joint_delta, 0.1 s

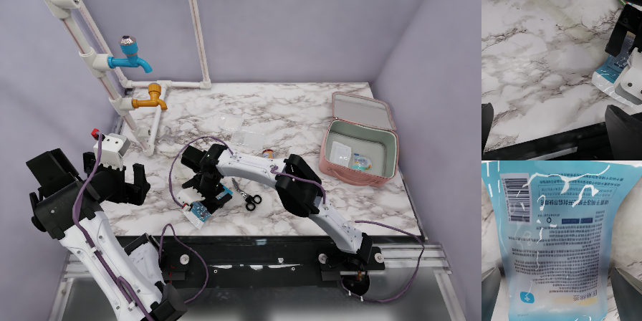R joints 61 141 118 -61 -23 -74, 204 146 17, -30 29 -91, 68 73 0, 89. L joints 38 43 66 -77 39 41, 161 326 264, 74 -20 -64, -26 -97 0, 89. Camera -110 44 852, 49 -1 -87, -1 -100 0

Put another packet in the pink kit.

R499520521483492500463
